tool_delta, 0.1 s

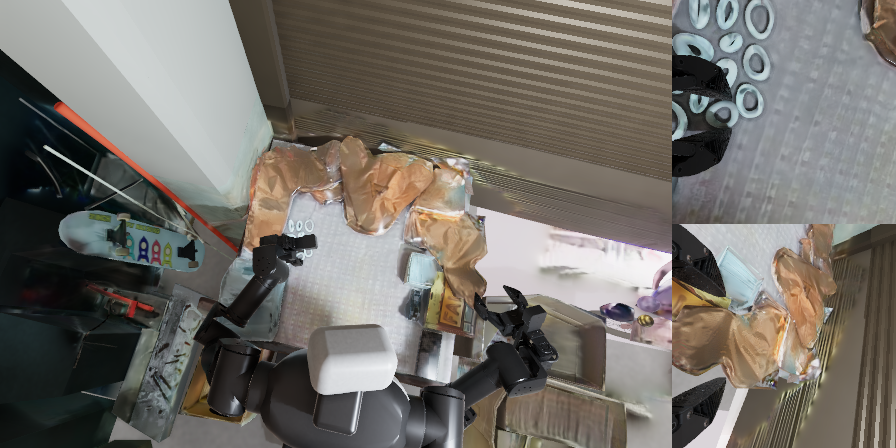R 497 1142 134, -20 57 80, 97 2 23, 92. L -133 1356 283, 27 96 3, 9 0 -100, 33. Camera 1368, 0 96 29, 100 0 0

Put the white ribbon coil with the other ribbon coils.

L498498499500499500490
